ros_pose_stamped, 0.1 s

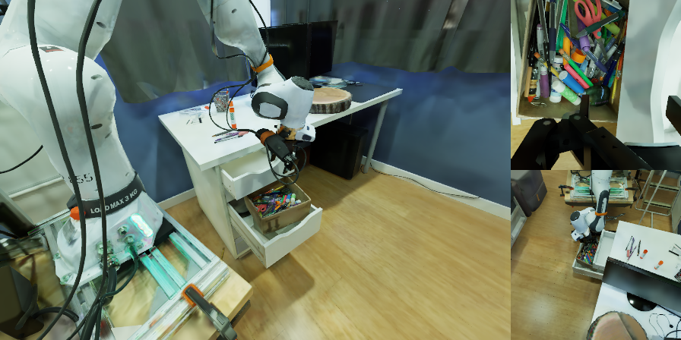R 523 -65 -35, 6 28 -96, 20 94 29, 74. Camera -40 -475 431, 59 57 -57, 66 -75 -7
pose: {position: {x: 0.5227, y: -0.0651, z: -0.0347}, orientation: {x: 0.104, y: 0.984, z: 0.145, w: 0.016}}
gripper: {position: 0.0742}

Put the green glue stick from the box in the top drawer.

pose: {position: {x: 0.5325, y: -0.0865, z: -0.0440}, orientation: {x: 0.017, y: 0.996, z: 0.092, w: 0.012}}
gripper: {position: 0.0335}
